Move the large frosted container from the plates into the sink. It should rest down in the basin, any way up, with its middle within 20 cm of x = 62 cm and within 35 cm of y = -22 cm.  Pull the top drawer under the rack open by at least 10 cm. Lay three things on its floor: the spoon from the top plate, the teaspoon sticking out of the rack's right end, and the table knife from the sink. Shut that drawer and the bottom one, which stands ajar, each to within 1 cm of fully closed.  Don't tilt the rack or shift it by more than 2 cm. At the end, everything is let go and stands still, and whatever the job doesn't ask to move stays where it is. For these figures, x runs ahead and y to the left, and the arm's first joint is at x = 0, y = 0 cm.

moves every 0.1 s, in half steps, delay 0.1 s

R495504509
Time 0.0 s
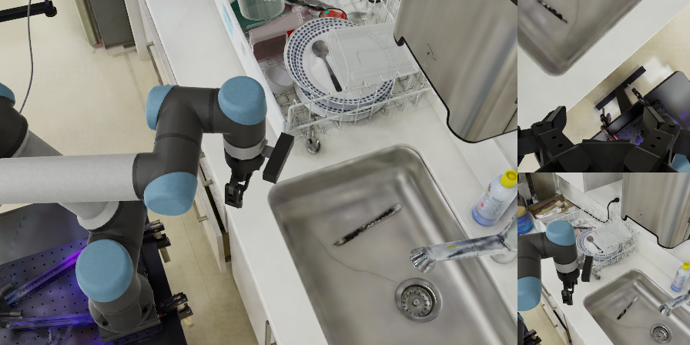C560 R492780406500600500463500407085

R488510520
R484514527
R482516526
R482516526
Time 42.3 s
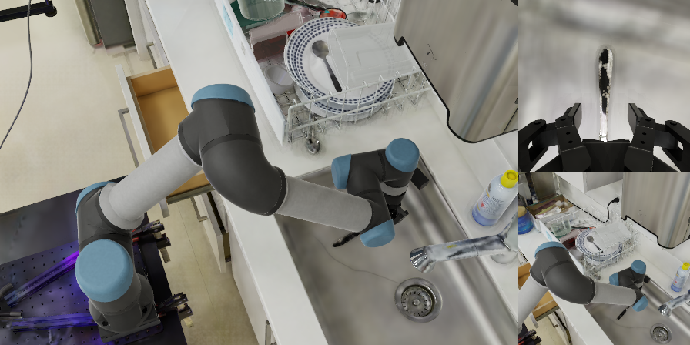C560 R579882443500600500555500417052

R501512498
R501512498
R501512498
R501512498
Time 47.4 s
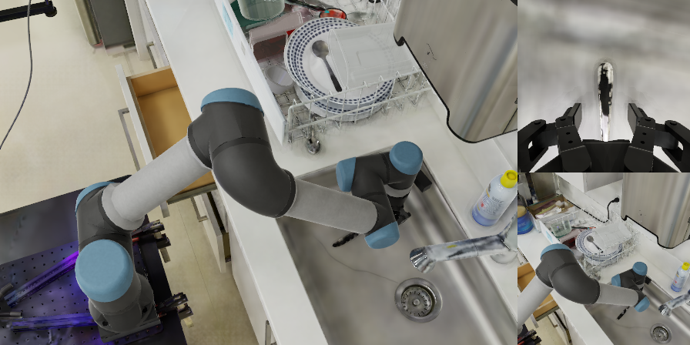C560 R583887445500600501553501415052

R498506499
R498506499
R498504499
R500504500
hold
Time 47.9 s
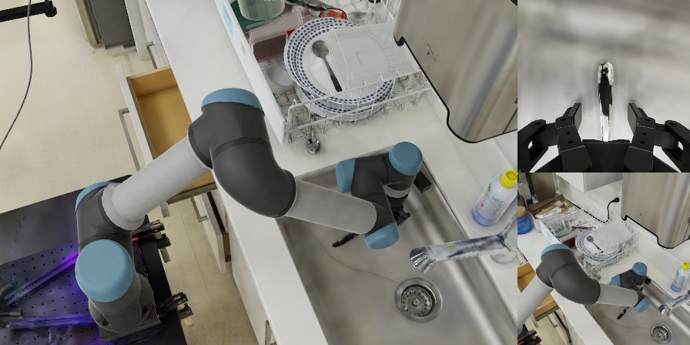C560 R582888445500600501553501415052

hold
R500502500
hold
hold
R500504500
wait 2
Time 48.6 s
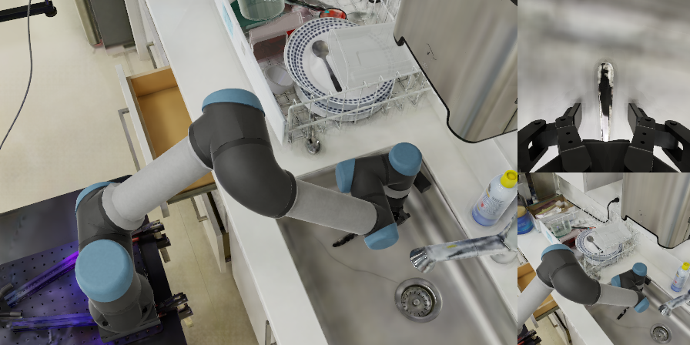C560 R582889445500600501553501415052

R500502500
hold
hold
R500504500
hold
R500500500
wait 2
R500496500
R498494499
R498494499
R500494500
R502494501
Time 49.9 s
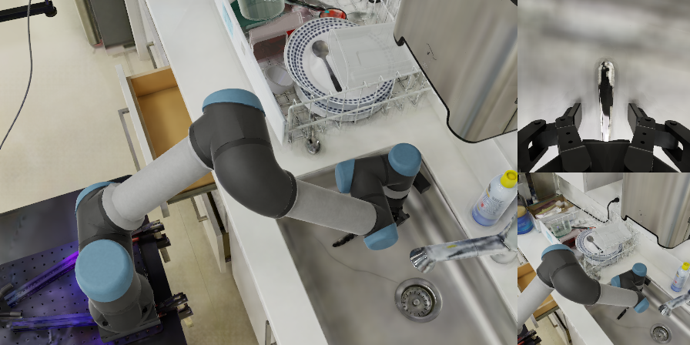C560 R582889445499600501553501415052

R502494501
R502494501
R502496501
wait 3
R500496500
R500496500
hold
hold
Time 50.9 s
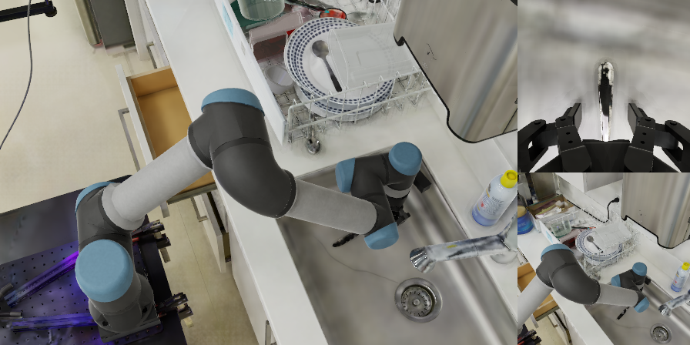C560 R582888445500600501553501415052

hold
hold
R500500500500500500460
R500500500500500500460
R500500500500500500460
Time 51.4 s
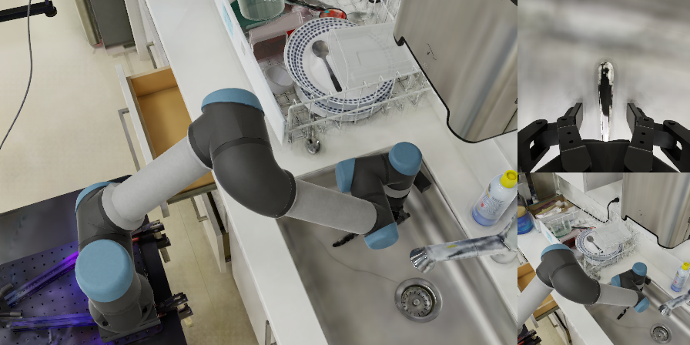C560 R582888445500600501553501415042

R500500500500500500466
R500500500500500500482
R500500500500500500485
R500500500500500500485
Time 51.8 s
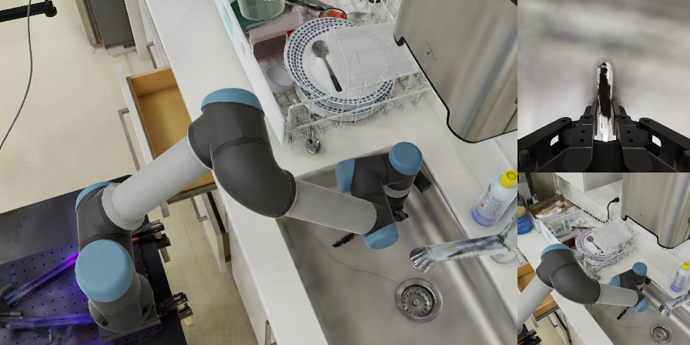C560 R582888445500600501553501415014

R500500500500500500485
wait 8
R492470498
R485442494
R470404489
R461388485
R452378480
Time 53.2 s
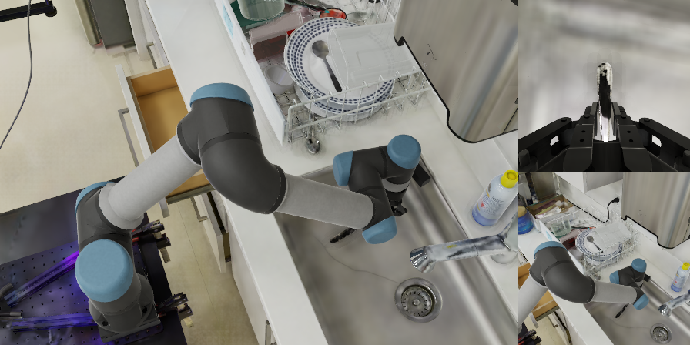C560 R579877444500600501553501415014

R451380476
R451386476
R450390478500504500490
R449414484500510500490
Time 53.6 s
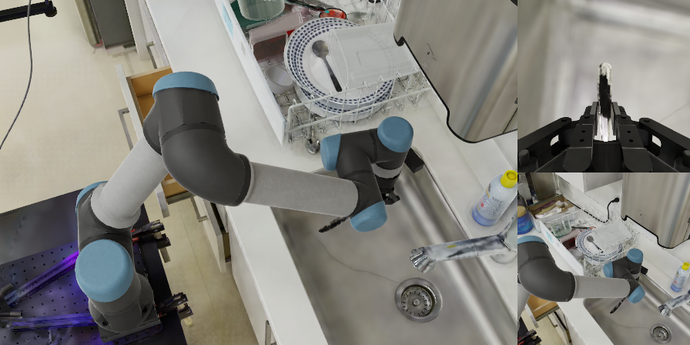C560 R569853441500600501553501415014

R446432487500516500490
R455462492500516500490
R464474494500514500490
R469488498500514500490
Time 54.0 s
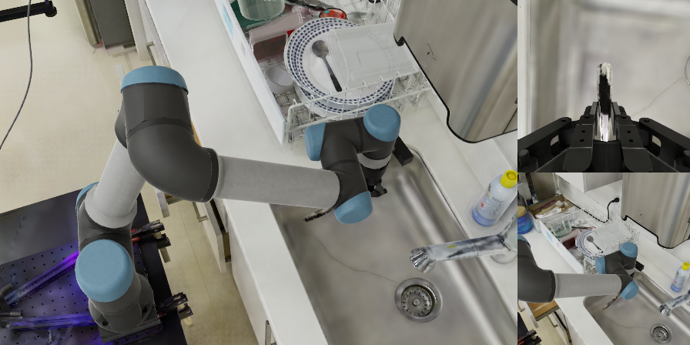C560 R560844439500600501545501411014

R469486498500514500490
R473488499500512500490
R473492501499512502490
R470496502499516502490
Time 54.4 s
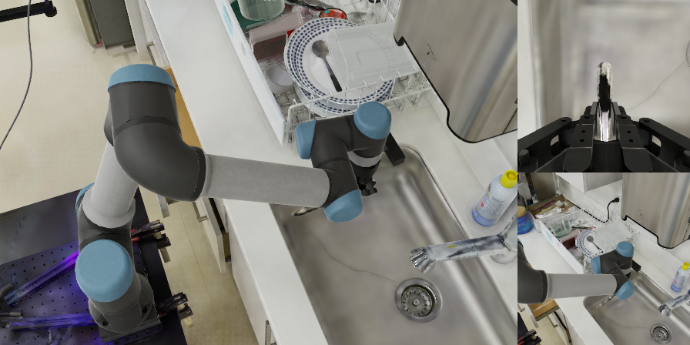C560 R556841439500600501537501407014

R466498503500518500490
R466496501500518500490
R466496503500516500490
R477498502500512500490
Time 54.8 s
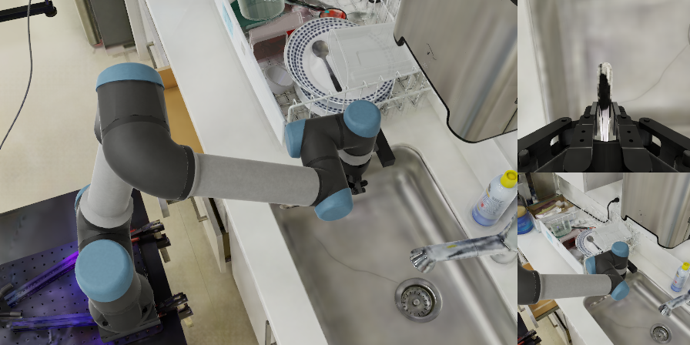C560 R550840440500600501527501404014

R477500502500512500490
R475500501500514500490
R466500503500518500490
R465500505500520500490
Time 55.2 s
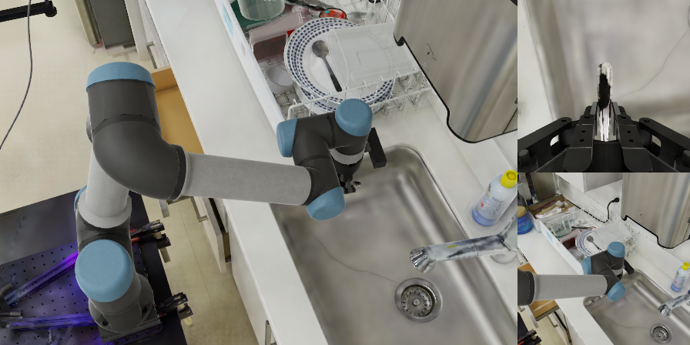C560 R545840440500600501518501402014

R468500504500518500490
R468500504500518500490
R468500504500518500490
R468500504500518500490
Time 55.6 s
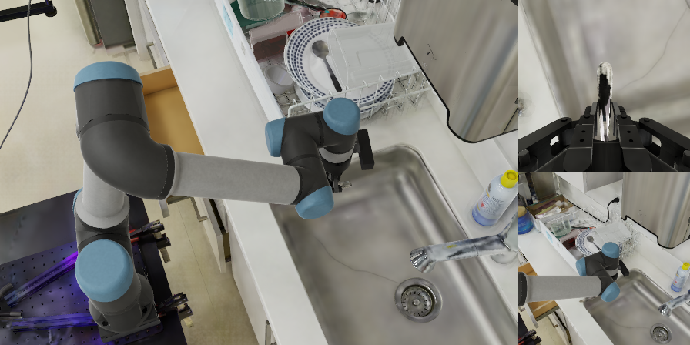C560 R539840441500600501507501400014

R468500504498518499490
R468500502498518499490
R468500504500518500490
R468500504500518500490
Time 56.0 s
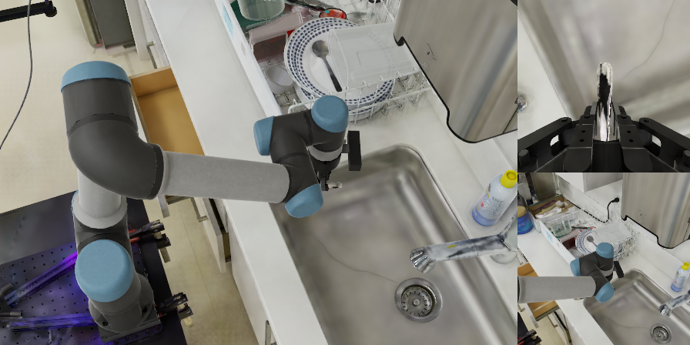C560 R534840441500600500497500400014

R467500505500518500490
R468500504500518500490
R468500504500518500490
R467502505500518500490
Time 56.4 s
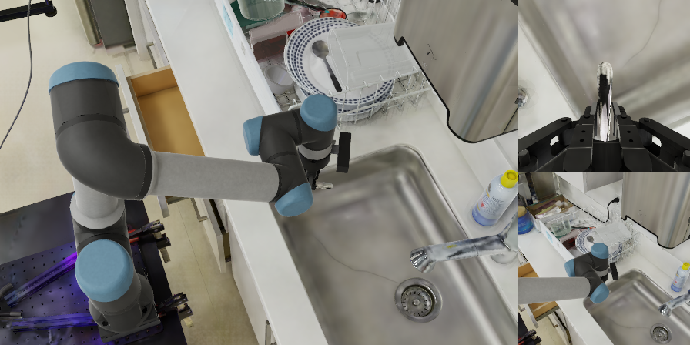C560 R528840442500600500485500401014

R467502505500518500490
R467500505500516500490
R467500505500516500490
R467500507500516500490
